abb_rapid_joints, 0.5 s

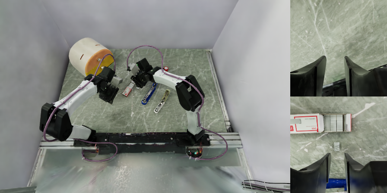R joints 39 117 85 -22 -13 -18, 367 27 62, 31 53 -79, 87 -49 1, 24. L joints -26 79 58 -56 1 4, 221 200 101, 21 -12 -97, -49 -87 0, 30. Camera -185 -7 936, 46 -1 -89, -1 -100 1
T_ROB_R: MoveAbsJ [39.1,116.7,85.1,-22.3,-12.9,-17.8], vmax, fine, tool0;
T_ROB_R: g_MoveTo 24.0;
T_ROB_L: MoveAbsJ [-25.7,78.9,58.4,-55.6,0.5,3.6], vmax, fine, tool0;
T_ROB_L: g_MoveTo 30.1;

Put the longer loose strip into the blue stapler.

T_ROB_R: MoveAbsJ [39.7,117.6,84.5,-20.8,-11.7,-17.4], vmax, fine, tool0;
T_ROB_R: g_MoveTo 24.9;
T_ROB_L: MoveAbsJ [-25.4,77.9,57.5,-55.6,1.1,4.1], vmax, fine, tool0;
